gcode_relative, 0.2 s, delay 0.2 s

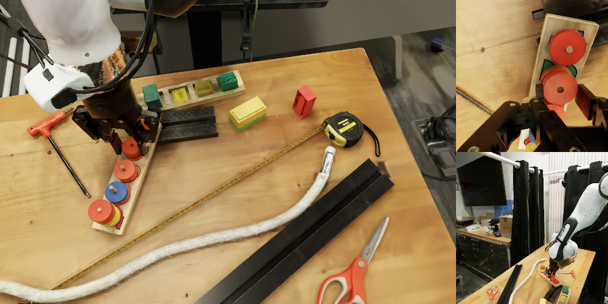R 580 -74 54, 15 4 -99, 8 100 5, 36. Camera 869 92 601, -46 0 -89, 0 100 0

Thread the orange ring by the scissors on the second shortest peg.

G91 G1 X0.1 Y0.1 Z-0.6 A0.0 B0.2 C0.0 S0.0
